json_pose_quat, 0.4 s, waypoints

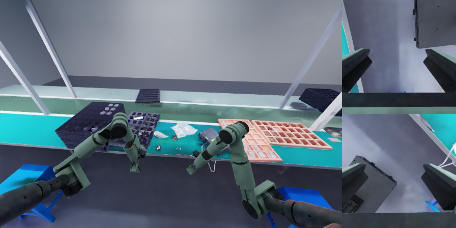R 467 -143 168, 23 19 -96, 60 -80 -1, 75. L 498 164 152, -2 -13 -99, -99 12 0, 75. Base. Camera 101 4 780, 82 -2 -57, -2 -100 1
{"right": {"position": [0.467, -0.143, 0.168], "rotation": [0.052, -0.938, -0.315, -0.139], "gripper": 0.075}, "left": {"position": [0.498, 0.164, 0.152], "rotation": [0.052, 0.662, -0.746, 0.044], "gripper": 0.075}, "base": [0.000, 0.000, 0.000]}

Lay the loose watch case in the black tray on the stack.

{"right": {"rotation": [0.053, -0.937, -0.315, -0.140]}, "left": {"rotation": [0.052, 0.663, -0.746, 0.044]}, "base": [0.019, -0.002, 0.003]}
